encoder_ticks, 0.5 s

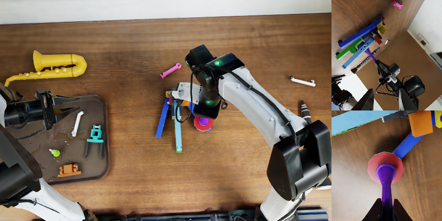R joints 26 107 87 -70 2 -43, 320 -96 123, 2 -2 -100, 95 -33 3, 12. L joints 32 112 81 -85 65 -18, 333 278 181, 32 -87 -37, 78 2 63, 25. Camera 27 35 890, 36 -1 -93, -4 -100 0
2342,3266,3040,1257,2067,1557,12,2409,3324,2973,1082,2792,1844,25

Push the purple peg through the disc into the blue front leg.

2337,3259,3015,1270,2056,2297,9,2409,3324,2973,1082,2792,1844,25
